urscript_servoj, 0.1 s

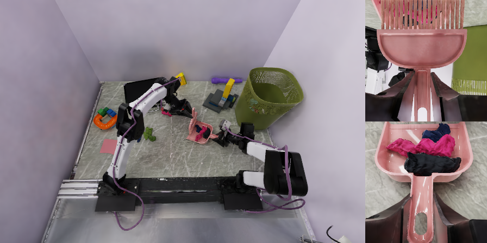R joints -5 75 18 9 -54 -44, 258 -203 49, 46 77 -43, 86 -50 3, 26. L joints -31 136 126 -73 40 -100, 350 -63 145, -26 -60 -76, 92 -40 1, 22. Camera -122 7 858, 52 -3 -86, -2 -100 2
servoj([-0.0831, 1.3169, 0.3215, 0.1535, -0.9364, -0.7612]) # right
rq_move(179) # right
servoj([-0.5384, 2.3798, 2.2015, -1.2808, 0.7049, -1.7414]) # left
rq_move(191) # left

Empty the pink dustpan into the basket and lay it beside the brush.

rq_move(255) # right
servoj([-0.4683, 2.3581, 2.2081, -1.3552, 0.7708, -1.6333]) # left
rq_move(255) # left
